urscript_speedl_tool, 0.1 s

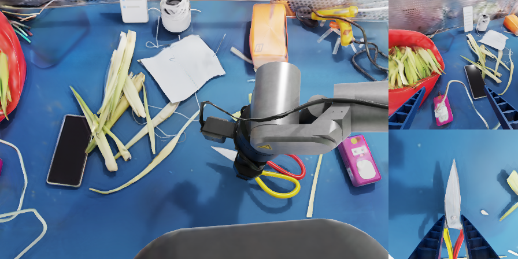R 122 731 198, 0 100 0, 35 0 94, 27. L -423 534 169, 26 60 76, 95 -3 -30, 101. Camera 779, 0 94 35, 100 0 0

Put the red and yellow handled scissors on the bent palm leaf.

speedl(in_tool([0.077, -0.060, 0.000, 0.01, 0.02, -0.24]), a=5) # right
rq_move(255) # right
speedl(in_tool([0.000, 0.000, 0.000, 0.00, 0.00, 0.00]), a=5) # left
rq_move(0) # left
